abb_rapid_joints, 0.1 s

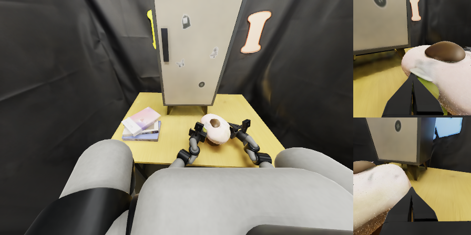R joints 29 35 16 -111 32 -12 -37, 504 -274 104, 87 49 1, 49 -87 0, 0. L joints 20 13 -38 -108 -10 -5 4, 483 -104 103, 84 -54 1, -54 -84 -2, 0. Torso joints 621. Base. Camera 63 61 597, 71 1 -70, 0 -100 -1
T_ROB_R: MoveAbsJ [29.5,34.8,16.1,-111.4,31.6,-12.1,-37.4], vmax, fine, tool0;
T_ROB_R: g_MoveTo 0.0;
T_ROB_L: MoveAbsJ [19.8,13.0,-38.0,-107.5,-9.6,-4.9,3.9], vmax, fine, tool0;
T_ROB_L: g_MoveTo 0.0;
Set_torso [621.3];
Set_base [0.0,0.0,0.0];

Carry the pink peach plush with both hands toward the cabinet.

T_ROB_R: MoveAbsJ [29.2,35.4,13.5,-112.3,30.6,-12.1,-39.2], vmax, fine, tool0;
T_ROB_L: MoveAbsJ [26.3,14.3,-35.0,-113.8,-13.0,-4.2,4.7], vmax, fine, tool0;
